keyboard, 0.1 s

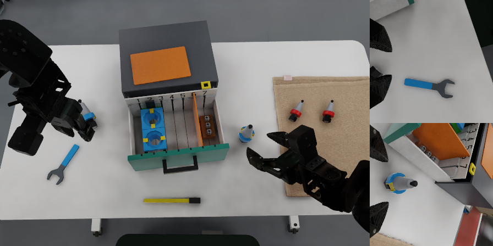R 197 775 269, -42 64 64, 83 0 55, 67. L -294 744 277, 0 100 -8, -95 2 30, 39. Camera 850, -1 92 39, 100 1 0

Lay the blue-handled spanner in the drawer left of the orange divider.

R> x1 L> a12 f9 s7 e1
